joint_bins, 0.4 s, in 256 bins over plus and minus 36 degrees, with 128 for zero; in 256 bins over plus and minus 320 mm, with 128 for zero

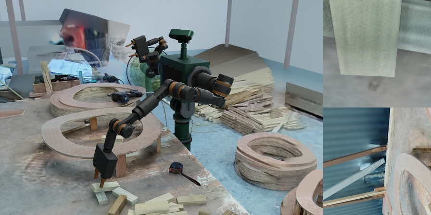R joints 159 10 111 144 109 -88 -33, 175 -491 466, 96 4 -26, -26 1 -97, 72. L joints -23 70 91 -45 -4 -51 17, 716 476 76, 30 -7 -95, -7 99 -10, 61. Base. Head 30 45. Camera 995 1622 841, -43 -83 -34, -89 46 0

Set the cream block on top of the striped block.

128 128 128 128 128 128 128 255 142 131 128 145 122 125 129 217 128 128 128 128 128
